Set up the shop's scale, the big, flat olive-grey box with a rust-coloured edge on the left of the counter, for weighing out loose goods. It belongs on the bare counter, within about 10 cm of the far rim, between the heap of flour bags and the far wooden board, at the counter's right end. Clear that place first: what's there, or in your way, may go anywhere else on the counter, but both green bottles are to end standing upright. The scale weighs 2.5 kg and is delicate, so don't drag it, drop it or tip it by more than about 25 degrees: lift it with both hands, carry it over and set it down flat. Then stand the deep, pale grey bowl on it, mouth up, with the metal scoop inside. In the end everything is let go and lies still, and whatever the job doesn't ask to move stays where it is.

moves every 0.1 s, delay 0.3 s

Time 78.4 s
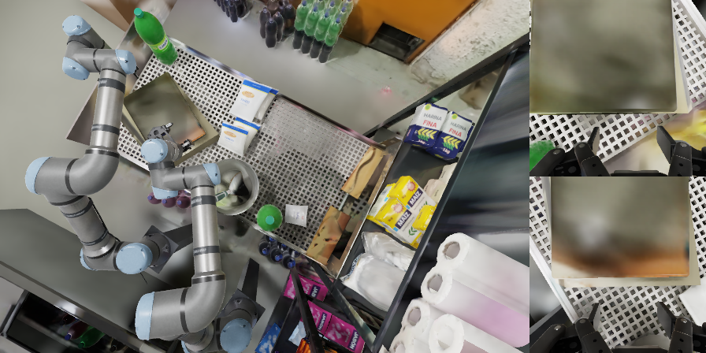C586 R409792296498599515584493554074 L348795373511598483415500447074

R498525500500500500460 L509517509500500500460
R498526500500500500466 L509517510500500500463
R498523499500500500466 L508515509500500500466
R499517499500500500477 L507517506500500500471
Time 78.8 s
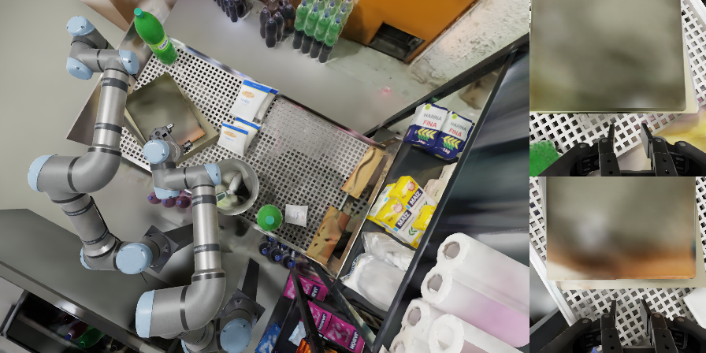C586 R409797296498599515584493554033 L349798375511598483416500446035

R499511499500500500491 L505519504500500500483
R500506499 L503521501
R500504500 L502522500
R500502500 L501523499
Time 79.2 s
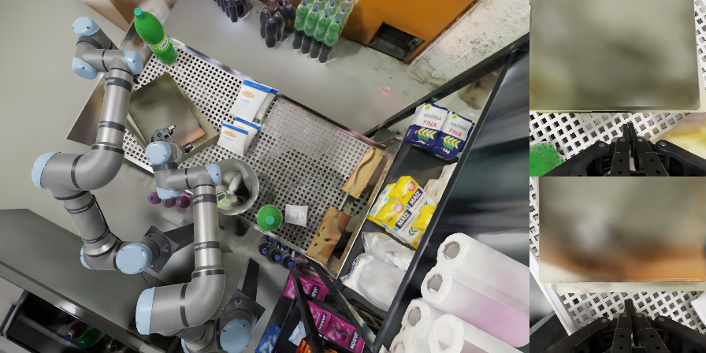C586 R408801296498599516584493554001 L351802377511598483416500446004

L501523499
L501524498
L501522498
R500505500 L501522498
